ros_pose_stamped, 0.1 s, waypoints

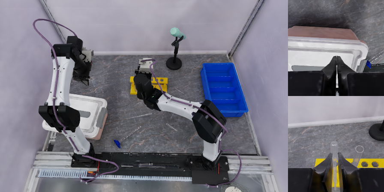R 419 33 241, 99 3 -10, 2 -99 -12, 9. L 335 311 247, 24 -1 -97, -7 -100 0, 0. Camera -154 -13 967, 50 4 -87, 3 -100 -4
right_pose: {position: {x: 0.4190, y: 0.0331, z: 0.2407}, orientation: {x: -0.741, y: 0.033, z: -0.669, w: 0.049}}
right_gripper: {position: 0.0092}
left_pose: {position: {x: 0.3345, y: 0.3114, z: 0.2472}, orientation: {x: 0.992, y: -0.037, z: 0.122, w: 0.003}}
left_gripper: {position: 0.0000}

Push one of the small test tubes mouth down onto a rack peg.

right_pose: {position: {x: 0.4419, y: 0.0649, z: 0.2745}, orientation: {x: -0.700, y: 0.034, z: -0.711, w: 0.051}}
right_gripper: {position: 0.0000}
left_pose: {position: {x: 0.3345, y: 0.3113, z: 0.2473}, orientation: {x: 0.992, y: -0.042, z: 0.118, w: 0.004}}
